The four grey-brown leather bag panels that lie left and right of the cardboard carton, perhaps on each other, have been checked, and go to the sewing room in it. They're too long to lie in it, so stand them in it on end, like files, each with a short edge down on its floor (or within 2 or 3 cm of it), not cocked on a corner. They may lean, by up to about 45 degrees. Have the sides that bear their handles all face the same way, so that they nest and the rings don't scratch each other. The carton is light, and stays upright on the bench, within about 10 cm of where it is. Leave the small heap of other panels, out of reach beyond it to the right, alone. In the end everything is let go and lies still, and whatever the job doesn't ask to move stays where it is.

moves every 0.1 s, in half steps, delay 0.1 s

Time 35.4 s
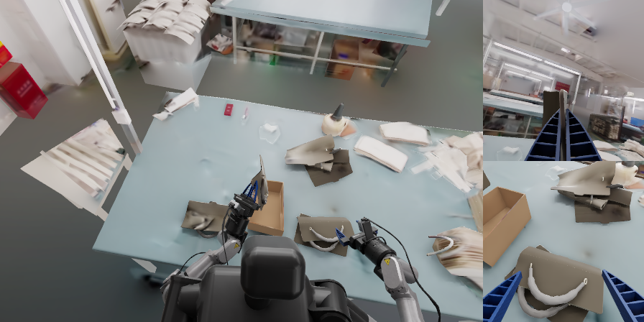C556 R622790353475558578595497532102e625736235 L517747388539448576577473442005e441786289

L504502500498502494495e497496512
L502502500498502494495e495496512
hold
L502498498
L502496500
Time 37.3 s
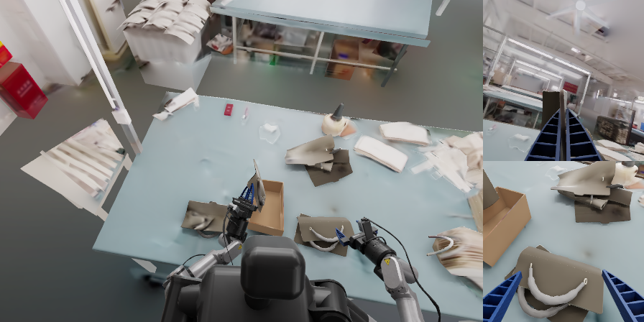C556 R622790353475558578595497532102e625736235 L513768395531450581580469450005e445786293

L484590503500496506495e521500511
L488580495502500506495e521500509
L491564490502502506495e519500509
L495548488502502504495e514500507
L500528492e510500505
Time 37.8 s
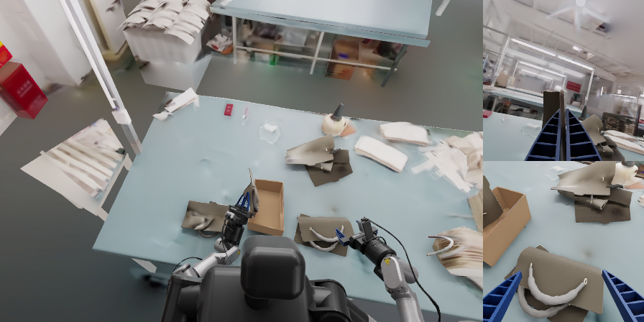C556 R622790353475558578595497532102e625736235 L509786393533450580582473450005e449786295

L502514496e506500502
L502506500
L502506500
L502506500
L502504500
L502504500
L502504500
L500504500
L500504500
L500504500
L500504500
L498504500
L498504500500500502540
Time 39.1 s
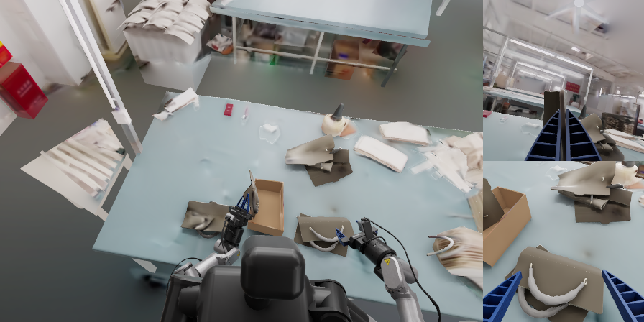C556 R622790353475558578595497532102e625736235 L509787393533449580582473449005e450786295

L498504500500500502540
L498498500500500500540
L500494498502500500525
L500496500502500500512
hold
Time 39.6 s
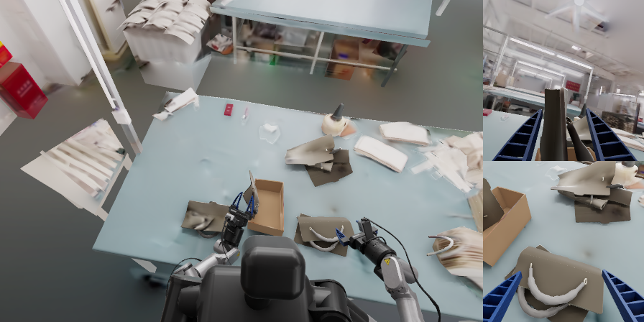C556 R622790353475558578595497532102e625736235 L509788393533450580582474450058e450786295

L502496500
L502496500
hold
L491490490
L481482481
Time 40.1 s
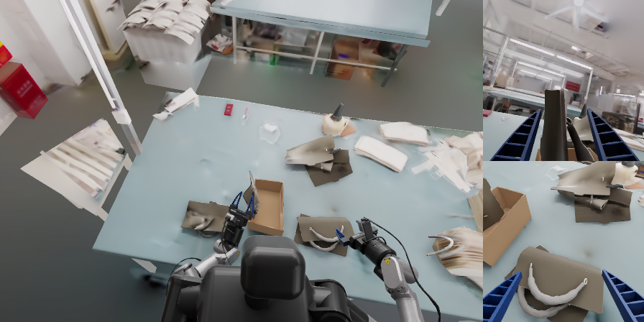C556 R622790353475558578595497532102e625736235 L509786392534449579582474449059e448786294

L466474466
L457466454
L475468451498498500481
L498470456498498500481
L503482474498500498488
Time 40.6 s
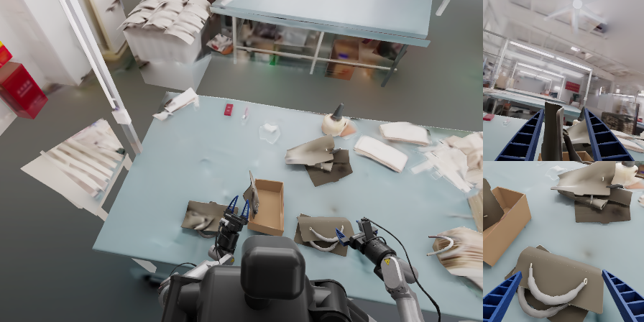C556 R622790353475558578595497532102e625736235 L505778382534450580582474449042e438786285

L496498492
L496506502
L498504502
hold
hold
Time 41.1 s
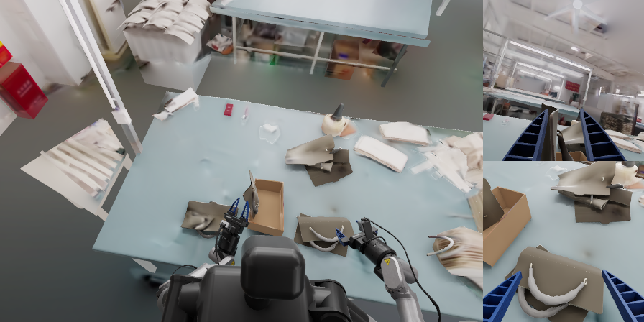C556 R622790353475558578595497532102e625736235 L504777381533450580582474449040e437786282

hold
L498502500500500504500e498500498
L500510500499498512500e492498492
L498522498499496526500e485498485
L498534496498494538500e477496475
L494544494497494550500e470492468
L491552488497496558500e464490462
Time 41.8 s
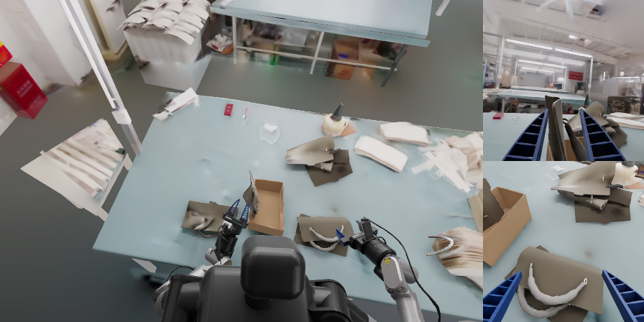C556 R622790353475558578595497532102e625736235 L505784380543461582588496452040e433785277

L483562483500496568500e462486456
L477570477500498574500e459482452
L469576474500500580500e459478450
L460580468503502584500e459474450
L452580461503506584500e459472452
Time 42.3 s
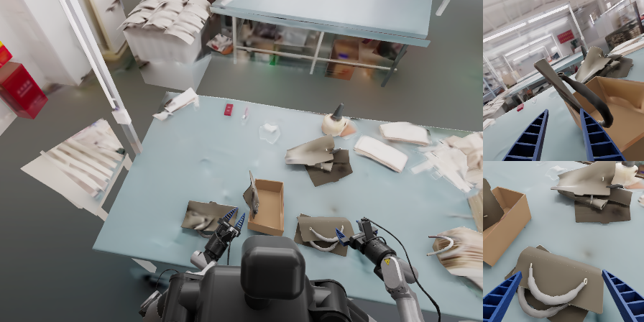C556 R622790353475558578595497532102e625736235 L499802374557496582570553453040e424781266

L445580455500508582500e461468452
L437574453500510580500e464468456
L433568454500514574500e466466460
L432558456500514570500e470468466
L438548457497514560500e476470469
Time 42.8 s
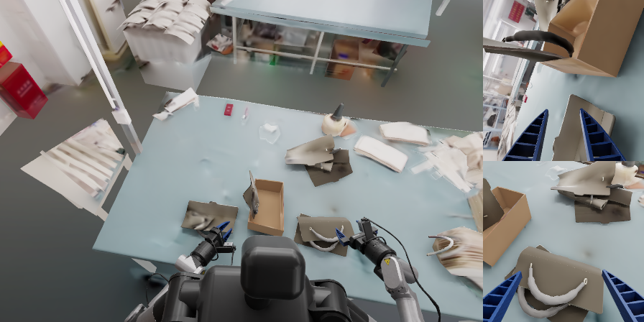C556 R622790353475558578595497532102e625736235 L484821363554536576514585449040e415774256

L446536463499512548500e481476475
L456526472498508534500e485480483
L473514483499506522500e491488490
L488504495501504510500e496494496
L496502498
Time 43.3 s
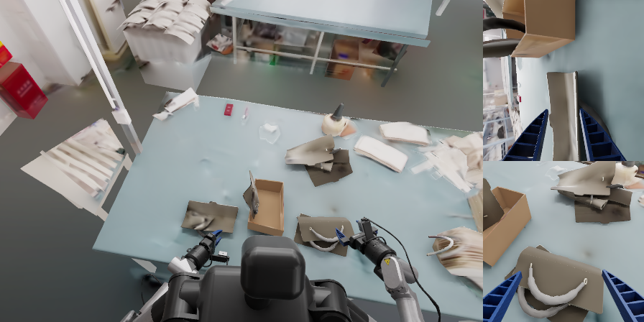C556 R622790353475558578595497532102e625736235 L476827357548551572488585448040e412770252

hold
hold
hold
L502510506
L507518514
L515520519
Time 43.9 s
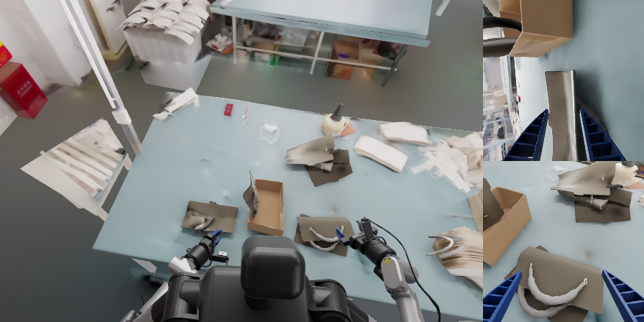C556 R622790353475558578595497532102e625736235 L476829358547552572487584448040e413771253

L515516517
L515514515
L513514517
L513514517
L513512515
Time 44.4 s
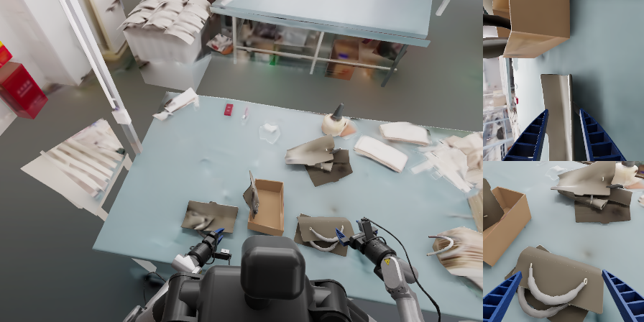C556 R622790353475558578595497532102e625736235 L478833362547551572487584448040e416774257

L513510511
L511508511
L511508511
L511508511
L511506509500502500500
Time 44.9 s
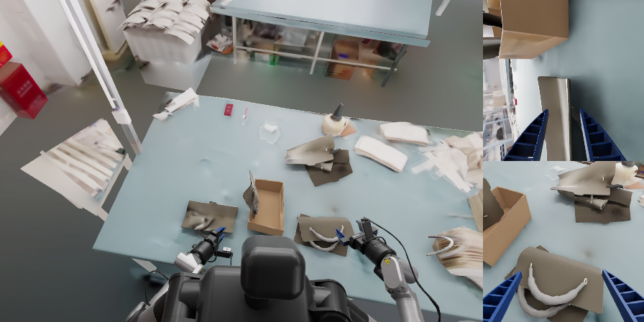C556 R622790353475558578595497532102e625736235 L480836365547551572487584448040e417776260

L509504510
L509504510
L506506508
L508504508
L508504506
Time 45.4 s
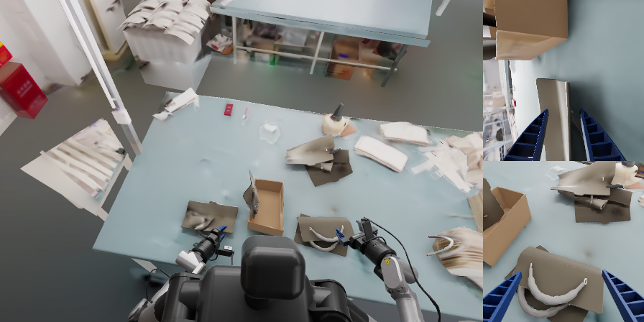C556 R622790353475558578595497532102e625736235 L481838367547552571487584448040e418777262

L508502506
L506502506
L506502506
L508502506
L508502506
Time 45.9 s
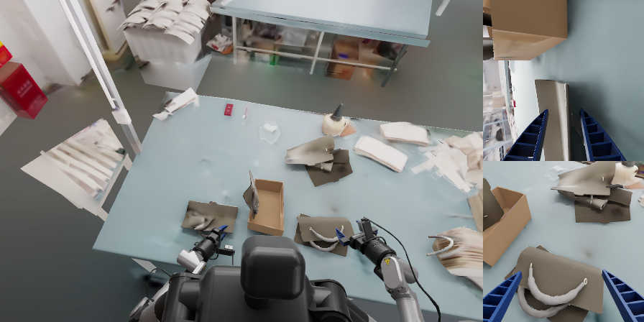C556 R622790353475558578595497532102e625736235 L482839368548552571487584448040e419778264

L508502508
L508502508
L508500508
L506502506
L506502504
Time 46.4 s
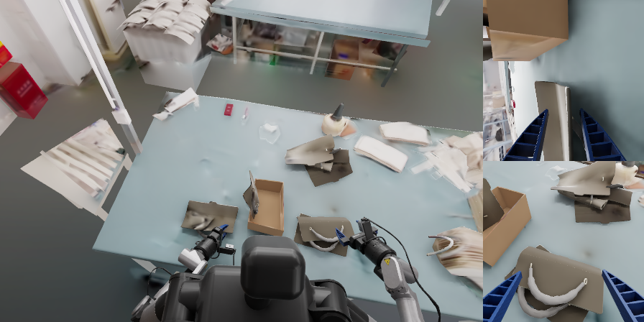C556 R622790353475558578595497532102e625736235 L483840369548552571487584448040e420779265

L506500502500500498460
L504498502500500498460
L504498502500500500474
L504498502500500500494
L504496502
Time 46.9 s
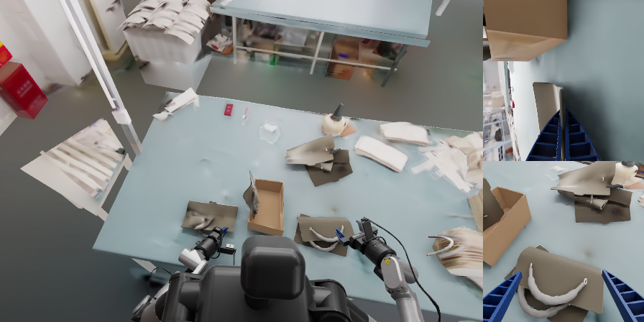C556 R622790353475558578595497532102e625736235 L483840369548552571487584447004e420779265

L502496502
hold
hold
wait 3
L494482498506496500497
L488466497512494499497
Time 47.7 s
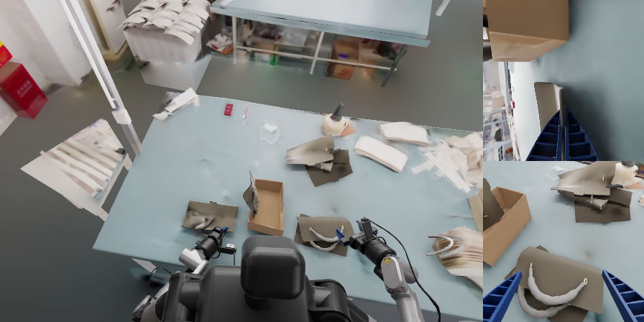C556 R622790353475558578595497532102e625736235 L484838370547550572488585449004e421779264

L480442505514490493497
L475426515513488487497
L478408533511492479497
L480406539507494474497
L487398549507498474497
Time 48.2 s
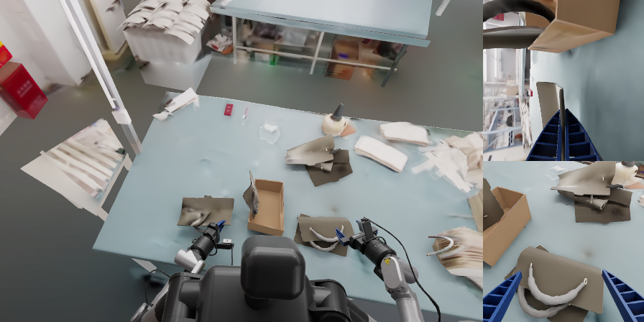C556 R622790353475558578595497532102e625736235 L479819375547537580505590456004e418777261

L497398548505500474497
L502396546505504474497
L506396544502504472497
L512396539502506472497
L520394537504508472497
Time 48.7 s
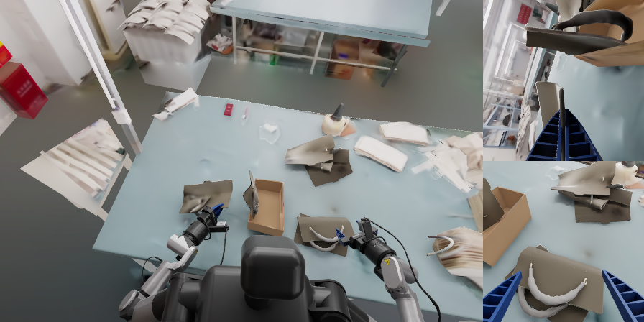C556 R622790353475558578595497532102e625736235 L480793386557521580528586457004e410771272

L526394531505508474497
L531396526505508476497
L535396520505508476497
L537394516505508476497
L541394510507510478497
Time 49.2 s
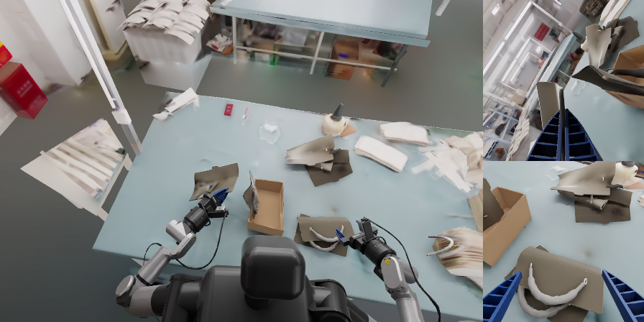C556 R622790353475558578595497532102e625736235 L488767392565505576544579457004e407768283

L544396506507510478497
L548398501507508480497
L552398497509508479497
L554398491509508479497
L553400489509510481497
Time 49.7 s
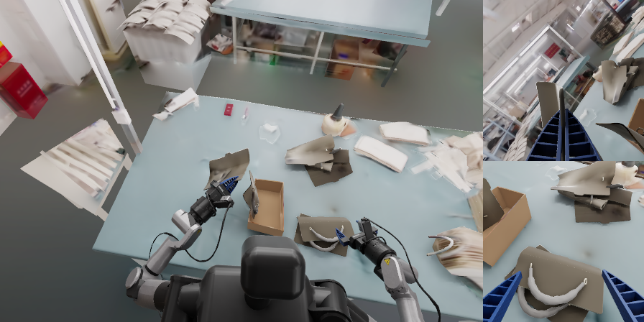C556 R622790353475558578595497532102e625736235 L501742392570488570555572457004e415772293

L555400485511510483497
L557404483511508483497
L561406477511508483497
L561406475511508485497
L563408473511508485497
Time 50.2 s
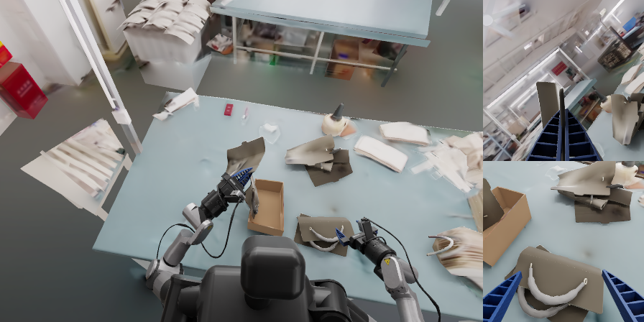C556 R622790353475558578595497532102e625736235 L515718387573472563561567459004e430777302

L563408471511508485497
L557426471509508489497
L547440473508506494497
L525470487
L510488493
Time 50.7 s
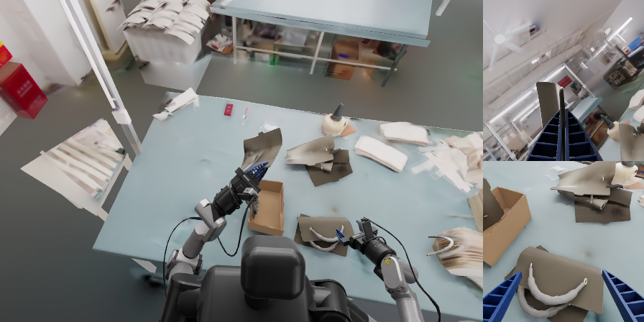C556 R622790353475558578595497532102e625736235 L527701381573462557565565460004e445778310

hold
hold
L504502498500502498497e500502498
L512504491500506496497e500504496
L521506483500510492497e498504492
L529510478499514488497e497506490
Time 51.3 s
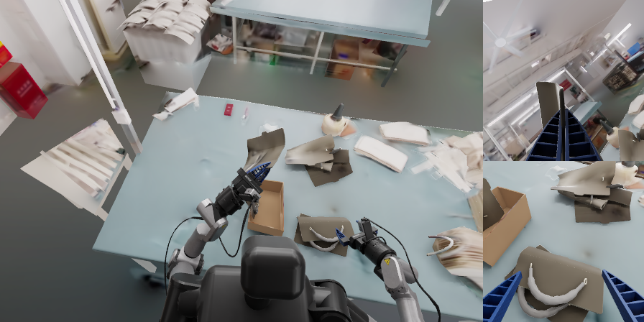C556 R622790353475558578595497532102e625736235 L529701380574459554565563458004e446778310

L533514472497518484497e495506488
L533520472495520482497e493508486
L529522474493520478497e491508484
L521528481489518473497e491508482
L513534487484516471497e491510480
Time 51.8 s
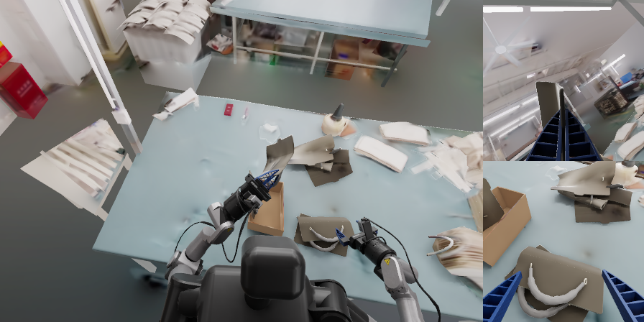C556 R622790353475558578595497532102e625736235 L536703372572446543569547444004e445780307

L506546498480512471497e491510478
L495554510476506469497e491510478
L489568519472502469497e493510476
L481578527468496472497e491510476
L476588531467492478497e491508476
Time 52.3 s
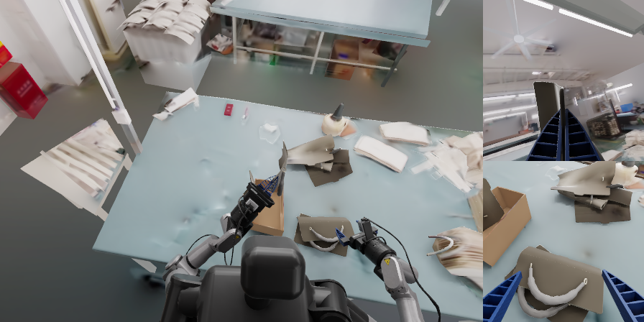C556 R622790353475558578595497532102e625736235 L534716375557437553575514435004e443782302

L472596534467488482497e491508476
L470602534469486484497e491506480
L469602528469486488497e491506482
L471594522473486491497e493504482
L475580515478486495497e495504486
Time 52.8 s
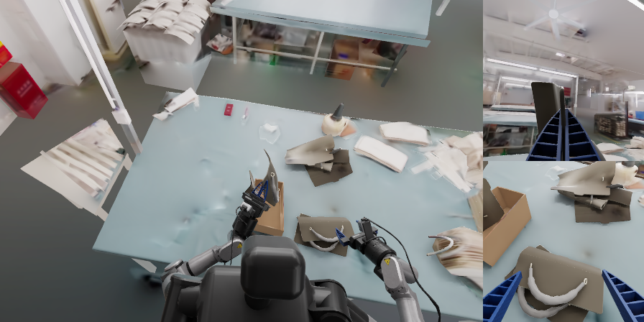C556 R622790353475558578595497532102e625736235 L526739383541447574582486445004e441783298

L481564511484488499497e495502490
L488540505490494501497e496502492
L494520502e496500496
L496508500
L498504500
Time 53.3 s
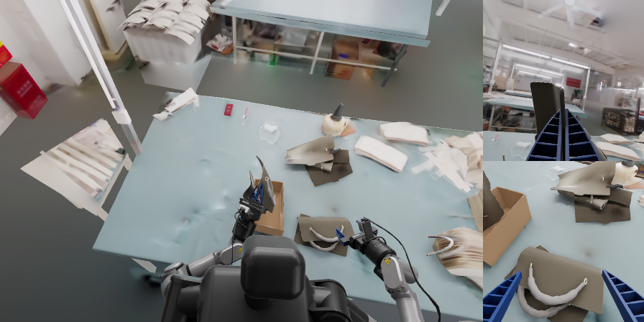C556 R622790353475558578595497532102e625736235 L523747385537453580585481450004e440784296

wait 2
L500514502e500500500
L500546508496498500497e502498504
L501584512492498500497e503498510
L501610510492500502497e503496514
L494620504496500504497e503494518
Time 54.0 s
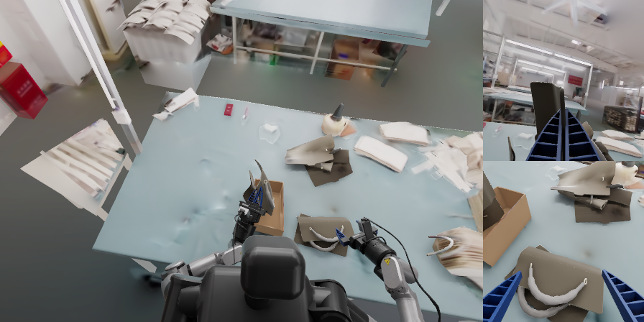C556 R622790353475558578595497532102e625736235 L523762386535456583585477452004e441783298

L488618499502502506497e505492520
L483602491506508508497e503492520
L481580485506510508497e501494516
L483558485506508506497e501494512
L491534490506506504497e505496510
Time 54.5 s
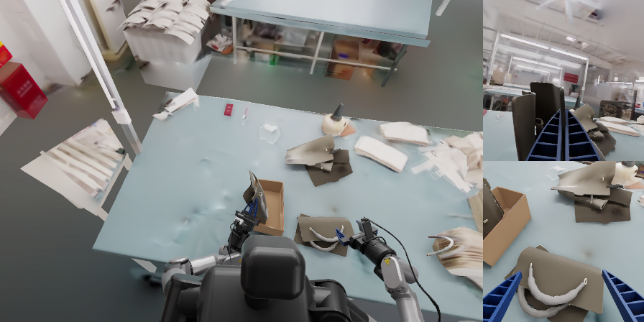C556 R622790353475558578595497532102e625736235 L518786384541455579583482447004e441782301

L498512496e502498506
hold
hold
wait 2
L500500500500500500540
L500500500500500500540
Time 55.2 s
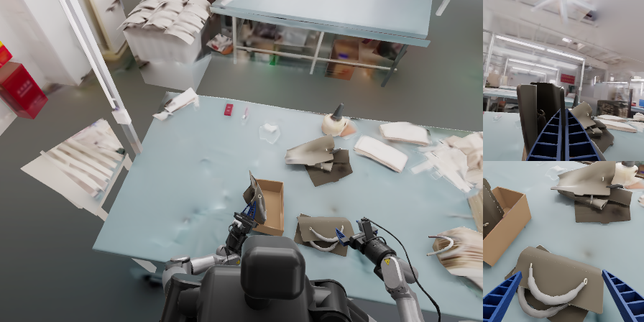C556 R622790353475558578595497532102e625736235 L518787384543454578582484445013e442781302

L500500500500500500540
L500500500500500500523
L500500500500500500510
hold
hold
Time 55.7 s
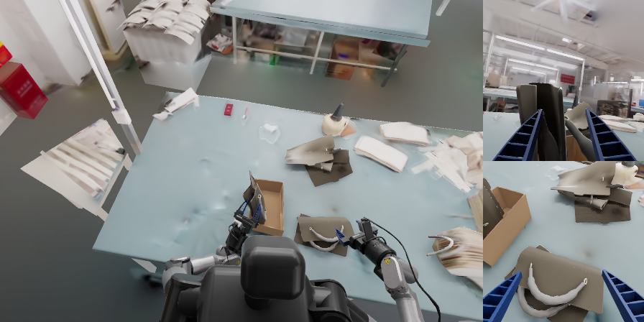C556 R622790353475558578595497532102e625736235 L518787383543454578582484445055e440781302

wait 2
L489490491
L479480479
L456470470498496500500
L440462469498492500500
L424454474498490498484
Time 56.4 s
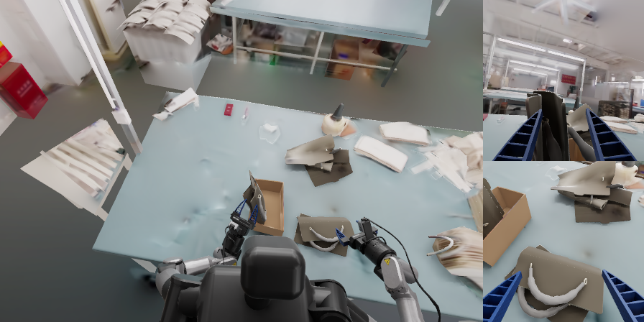C556 R622790353475558578595497532102e625736235 L511781378541454579584484447055e431779298

L417450480500486498484
L413446487500484500491
L413446489498484500500
L413446491498484500500
L413448493500484498500
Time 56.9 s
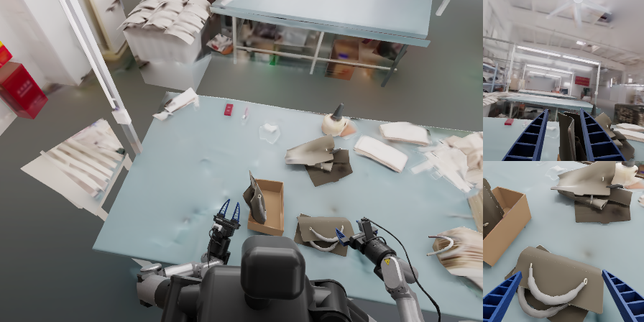C556 R622790353475558578595497532102e625736235 L490767375530454584590484459040e415772290

L413446493500484498500
L413446493500484500500
L423452492500486500500
L434460494500488500500
L464478496500494500500
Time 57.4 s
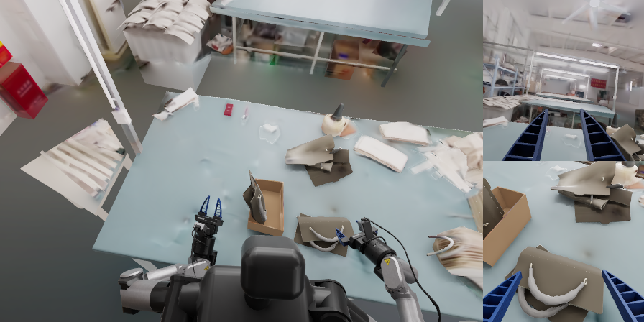C556 R622790353475558578595497532102e625736235 L470755373519454587594484471040e404764285

L488492499
hold
hold
R486510501498492496500e504502508
R454536502491474486500e512508529
R420566498483450473500e523514559
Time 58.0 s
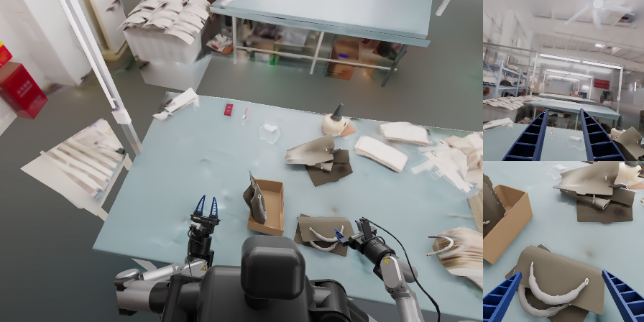C556 R618793353472561574592494540102e626736239 L468754373518454587595484472040e402761284

R405582491476430459500e530514582
R423586482473420447500e531508598
R459576476473418437500e528498603
R503558476474424435500e521486597
R533534484479434439500e517478583
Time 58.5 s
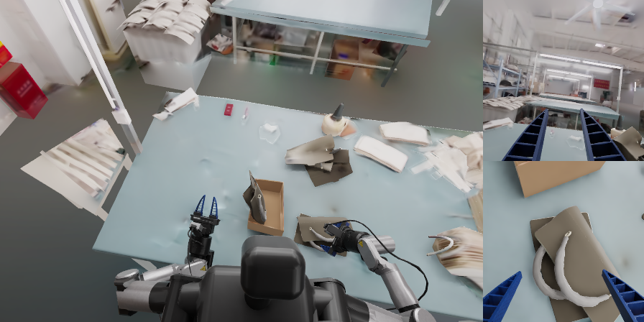C556 R605814347473590533538478590102e632737257 L468754373518454587595484472040e402761284

R550516491483452449500e509478564
R538502498490472466500e506484538
R516498501497488486500e503492516
hold
hold
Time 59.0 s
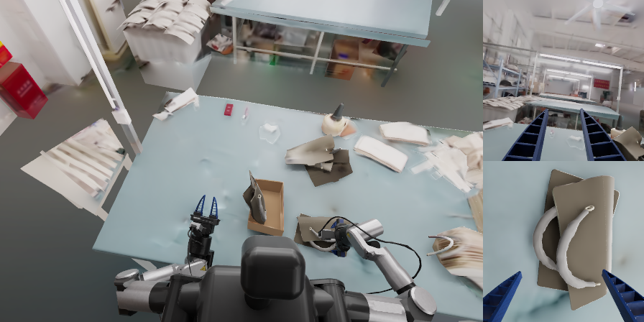C556 R613816346491597522510479597102e634735268 L468754373518454587595484472040e402761284

hold
hold
R500524504500500500460
R498544508500500500460
R494536506498500500460
R494528506500500500470
